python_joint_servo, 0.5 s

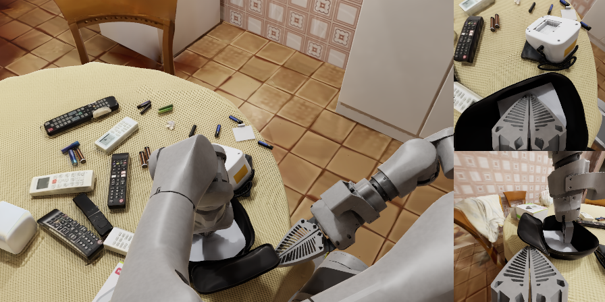R joints -95 -35 -32 -140 2 -35 23, 287 136 75, 36 80 -48, 91 -41 0, 0. L joints 4 60 85 -114 -103 60 32, 463 152 20, 22 -18 -96, -62 -78 0, 0. Camera 90 507 865, 44 -50 -75, -75 -66 0
right.servo_j([-1.654, -0.614, -0.558, -2.437, 0.036, -0.618, 0.408])
right.gripper.move(0.000)
left.servo_j([0.077, 1.054, 1.477, -1.986, -1.801, 1.040, 0.553])
left.gripper.move(0.000)

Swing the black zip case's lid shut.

right.servo_j([-1.582, -0.572, -0.564, -2.540, 0.049, -0.794, 0.432])
left.servo_j([-0.006, 1.072, 1.512, -2.015, -1.890, 1.054, 0.589])
